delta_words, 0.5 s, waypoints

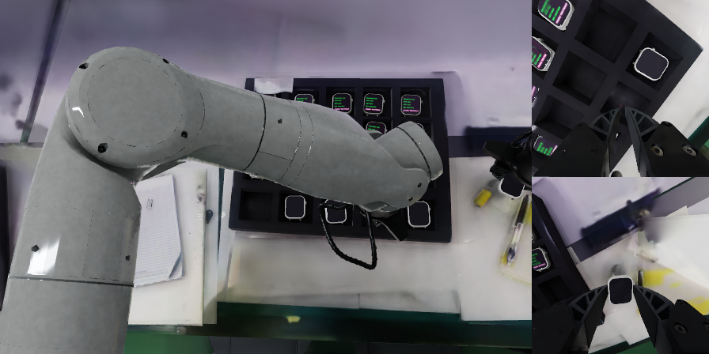R 295 768 181, 0 100 0, 89 0 -45, 37. L 77 809 153, 1 100 -1, 48 -1 -88, 16. Camera 846, -13 96 26, 99 14 0

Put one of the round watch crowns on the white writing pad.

R right 0 close 7 L left 1 down 21 away 2 tipaway 0 open 1
